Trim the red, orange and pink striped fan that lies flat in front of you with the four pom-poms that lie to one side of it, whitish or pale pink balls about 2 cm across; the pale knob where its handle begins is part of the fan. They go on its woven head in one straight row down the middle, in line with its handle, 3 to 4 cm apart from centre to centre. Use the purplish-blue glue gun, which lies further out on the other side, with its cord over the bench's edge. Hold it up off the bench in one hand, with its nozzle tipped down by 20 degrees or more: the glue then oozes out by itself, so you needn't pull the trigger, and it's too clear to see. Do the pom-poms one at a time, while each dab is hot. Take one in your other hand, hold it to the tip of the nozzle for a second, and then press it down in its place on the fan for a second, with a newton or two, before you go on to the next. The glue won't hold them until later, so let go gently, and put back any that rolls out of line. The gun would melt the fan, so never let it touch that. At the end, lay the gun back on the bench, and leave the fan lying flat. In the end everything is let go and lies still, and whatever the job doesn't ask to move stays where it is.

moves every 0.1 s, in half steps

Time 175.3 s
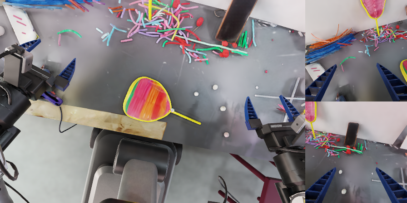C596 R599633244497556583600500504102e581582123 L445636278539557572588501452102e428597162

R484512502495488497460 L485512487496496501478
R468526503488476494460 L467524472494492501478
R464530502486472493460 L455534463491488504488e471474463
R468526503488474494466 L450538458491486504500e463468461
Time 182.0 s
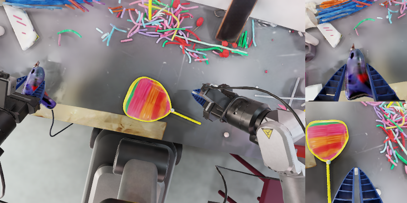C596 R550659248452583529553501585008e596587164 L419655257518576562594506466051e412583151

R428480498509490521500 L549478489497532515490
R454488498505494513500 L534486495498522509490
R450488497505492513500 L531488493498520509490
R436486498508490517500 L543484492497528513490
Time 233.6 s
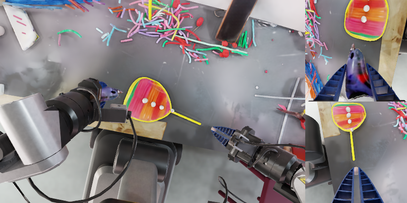C596 R569660215446579530551502586010e612564140 L474646247521596520485524404051e400580208

R432494534505492513500
R433496531507492513500
R433496529507492513500
R431496530505494513500
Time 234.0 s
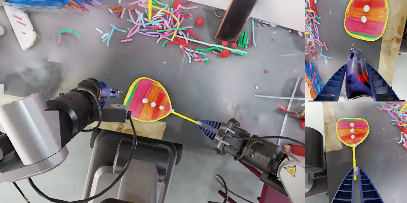C596 R555659221438572530546502589010e609571144 L474646247521596520485524404051e400580208

R431496532505494513500
R433496531505492513500
R433496531507492513500
R433496531507492513500e467542526
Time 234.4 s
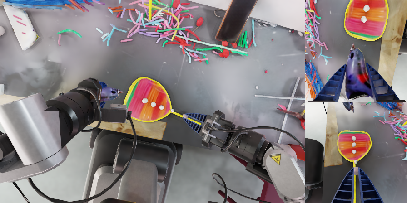C596 R542658227430565530541503591010e604578150 L474646247521596520485524404051e400580208

R431496530505492513500
R434494533505494513500
R433494531507492513500
R433496529507492513500
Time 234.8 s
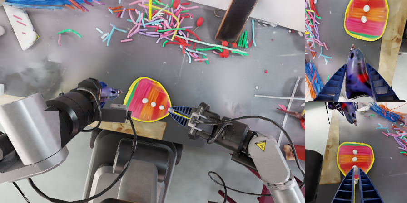C596 R528657233423557529537502593010e597586156 L474646247521596520485524404051e400580208

R433496529505492513500
R433496529505492513500
R431494532505492513500
R440496526505494511500
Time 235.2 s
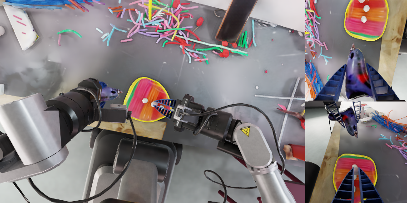C596 R515656239417548527532501595010e590591163 L474646247521596520485524404051e400580208

R440496526505494511500
R436496527505492513500
R455496520504494509500
R461496519504496507500
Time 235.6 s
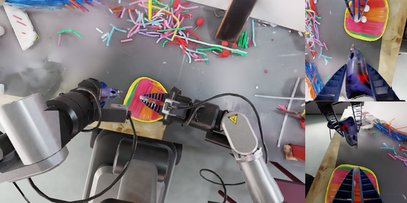C596 R505656244412541525528500596010e583594169 L474646247521596520485524404051e400580208

R457496518504496507500
R464494514501496506500
R471494509
R471494509
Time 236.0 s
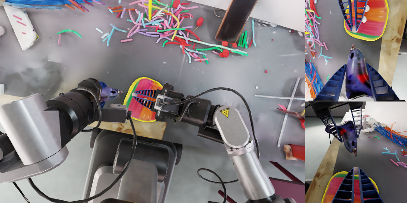C596 R498655247411539524526500596010e579595173 L474646247521596520485524404051e400580208

R471492507
R482492504
R484492503
R484492503
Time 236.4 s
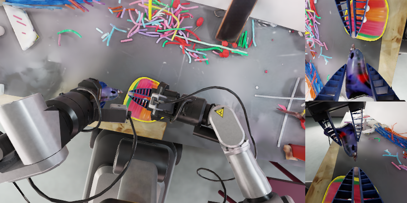C596 R495654247411539524526501596010e577596174 L474646247521596520485524404051e400580208

R482492504
R486494503
R486494503
R486494503
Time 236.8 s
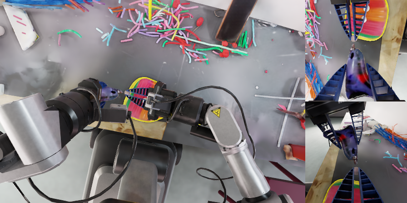C596 R492653248411538524526501597010e577596175 L474646247521596520485524404051e400580208

R486492503
R490494502
R494496501
hold
